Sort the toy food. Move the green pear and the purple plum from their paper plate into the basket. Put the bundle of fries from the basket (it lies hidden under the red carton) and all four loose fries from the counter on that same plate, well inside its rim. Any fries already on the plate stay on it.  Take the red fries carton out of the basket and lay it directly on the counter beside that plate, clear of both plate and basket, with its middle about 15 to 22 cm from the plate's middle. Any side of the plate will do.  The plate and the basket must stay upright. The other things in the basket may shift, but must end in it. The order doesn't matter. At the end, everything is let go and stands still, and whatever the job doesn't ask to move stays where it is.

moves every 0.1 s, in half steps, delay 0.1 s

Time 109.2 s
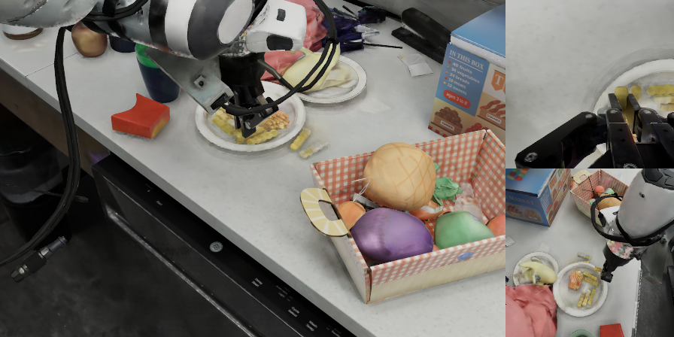C542 R496644428507598518440490579011e441540316

R498504613513552505490
R496502611513552505490
R496502609512552508490
R493502606512552508490
R496506591510550508490
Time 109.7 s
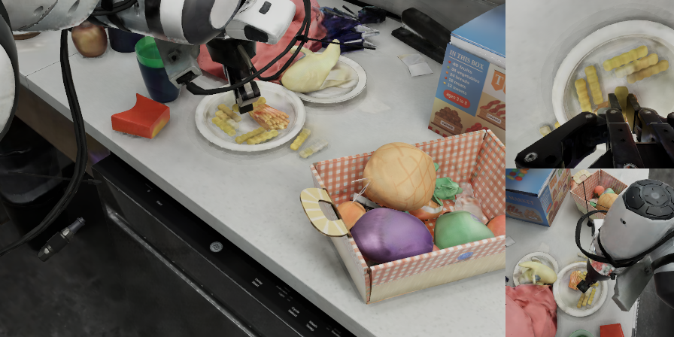C542 R496644443512597522469483594011e439550324

R495508578510548508490
R493520569507536507490
R492526563506522507490
R491530557505512505490
R493522546503506505490
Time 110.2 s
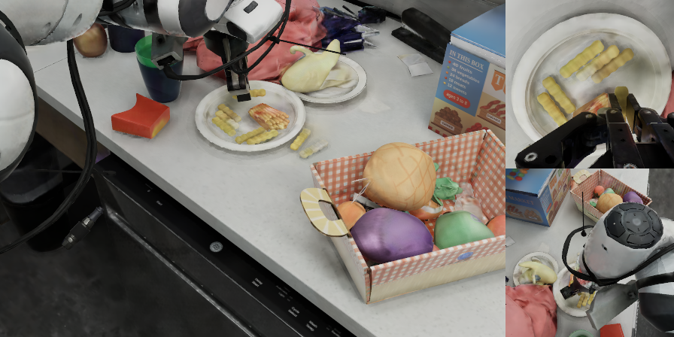C542 R495647453515596523493478597011e438559330

R493520538
R492518530
R491518526
R491518524
R490518522
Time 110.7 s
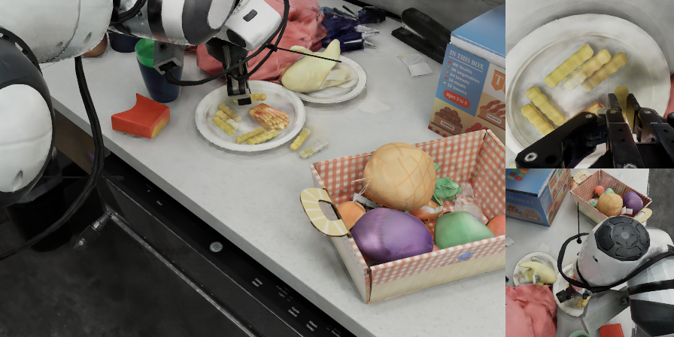C542 R495651456516596523495477597011e439566333

R490518522
R492516520
R491514518
R491512516
R491512514501502504514
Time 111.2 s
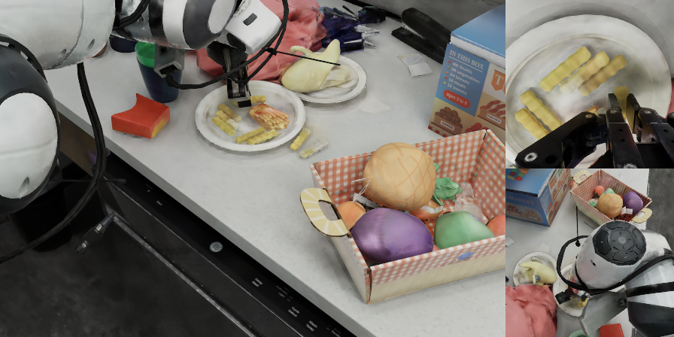C542 R496653457516596524495477597011e439568333

R491510514501502504512
R491506516501500504512
R491498516
R495490515
R496492513
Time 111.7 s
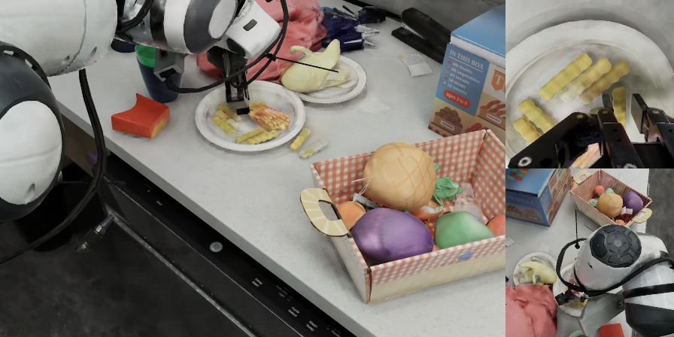C542 R495655457514596523496477597024e439570334

R500492508
R501492504
R502494500
R502496498
hold
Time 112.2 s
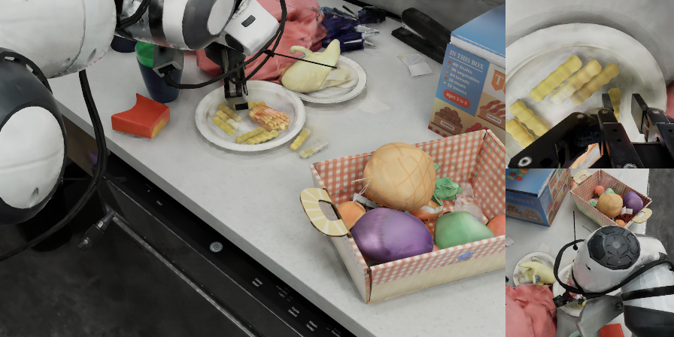C542 R494654459514596524496476597024e439572335

hold
hold
hold
hold
hold
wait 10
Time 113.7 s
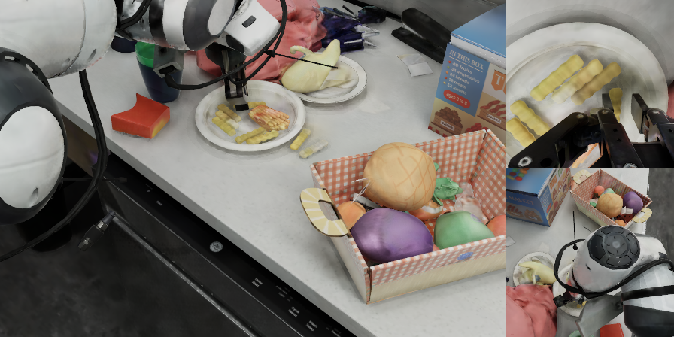C542 R494655459514596524495477597024e439572334

hold
hold
hold
hold
hold
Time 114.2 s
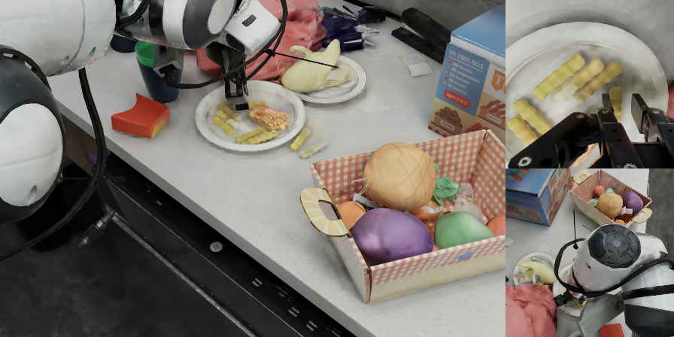C542 R494654459514596524495477597024e439571334

R499476496498492500500
R500450490494484499500
R514434471487472498500
R530428455485464497500
R552444445483460495500
R567466437483462495500
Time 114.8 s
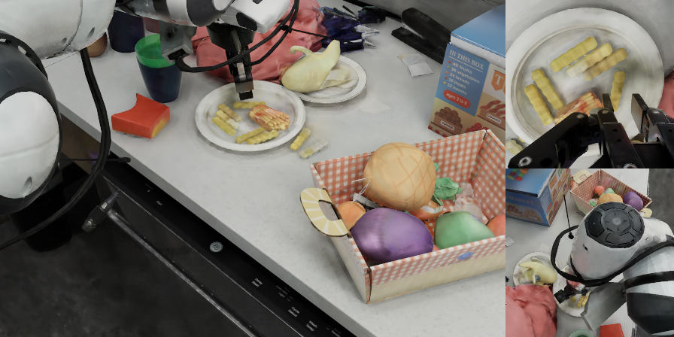C542 R497645455512597520481482597024e440567332

R565486440485466495500
R567494439484468493500
R567496439484468493500
R564494442484468491500
R559492447486470493500
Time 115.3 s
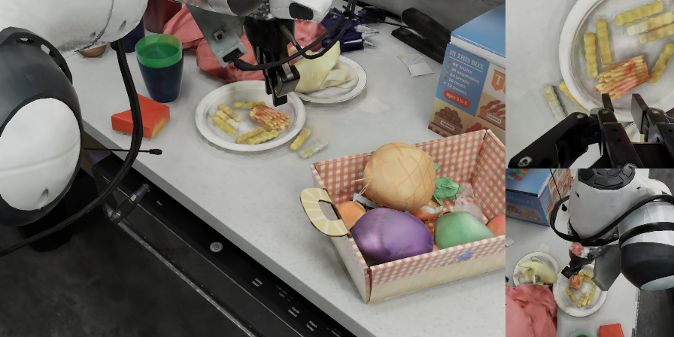C542 R509642443509599514460491591024e446563329

R552490453488476492500
R545492460489480494500
R536494466491484494500
R531494473493486493500
R525496481493490493500
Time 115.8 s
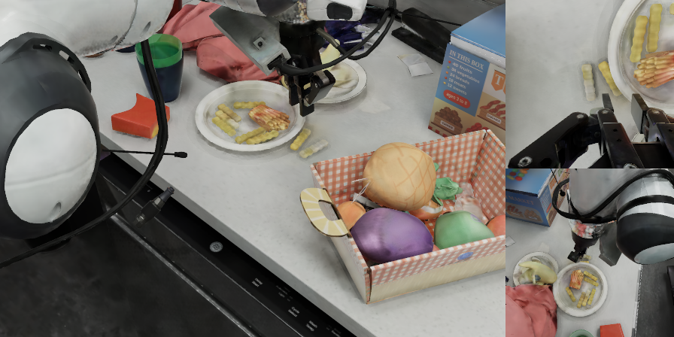C542 R518640436509599511447496585024e449562327

R521496482493492495500
R521496483493492495500
R523496483495492495500
R525496485494492493500
R525496485494494493500
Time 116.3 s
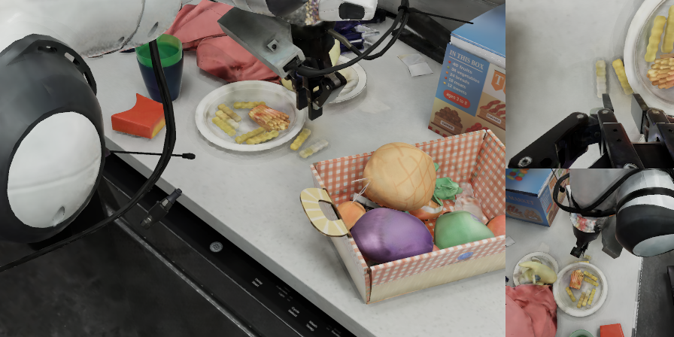C542 R520640433509599509442498581024e450562326

R520496488495496495500
R514498491495498495500
R511498494497500495500
R511498496497500495500
R511498496497500495500
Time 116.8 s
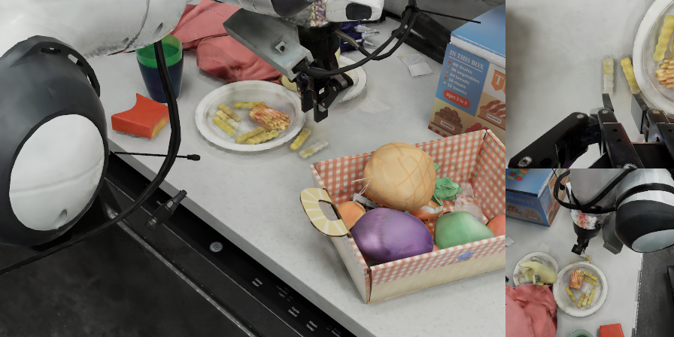C542 R522640432509599508440499580024e451562325

R511498496497500495500
R508498498
R506498499
R504498501
hold
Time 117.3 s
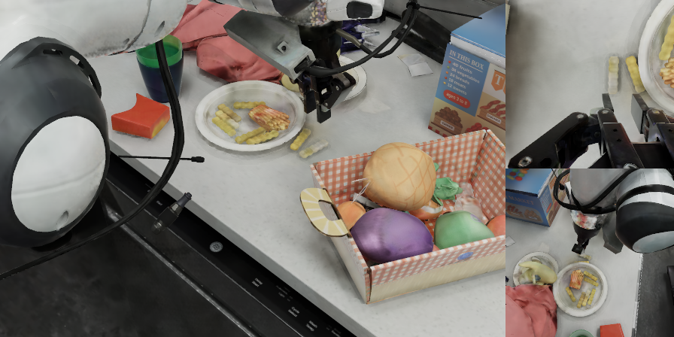C542 R523640431511599507439501579024e451561325

hold
hold
hold
hold
hold
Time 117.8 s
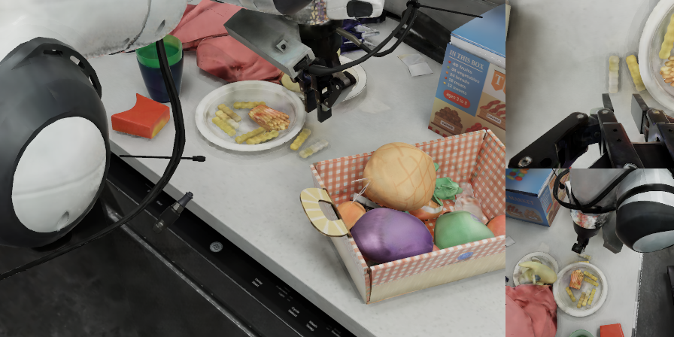C542 R523639431511599507440501580024e451562325

hold
R500504502
R500504502
R503524505502498500500
R506544507502496502500
R508560511504494501500
R513564514506494501500
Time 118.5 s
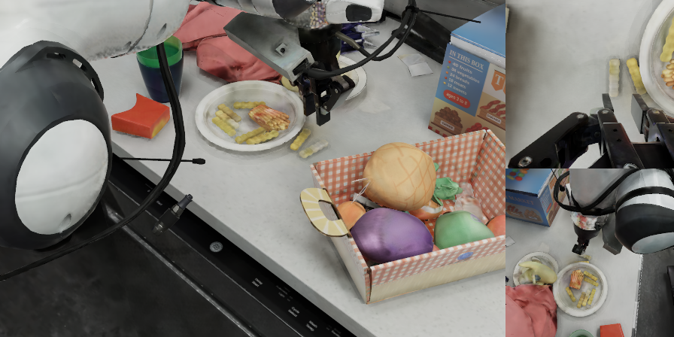C542 R523642431511599506440501580024e452563325

R513554516508492498500
R513544514508492498500
R509534514506492499500
R509528513506494499500
R507522513506494499500
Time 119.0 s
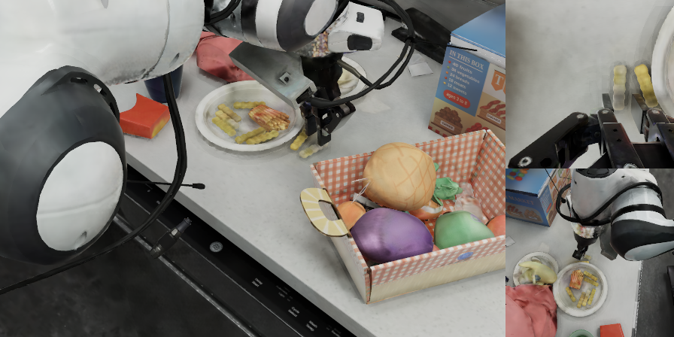C542 R524651431510599507440500580024e453567326

R509520513506494499500
R509518513506494499500
R509520514506494499500
R509520514506494499500
R507520515506494499500
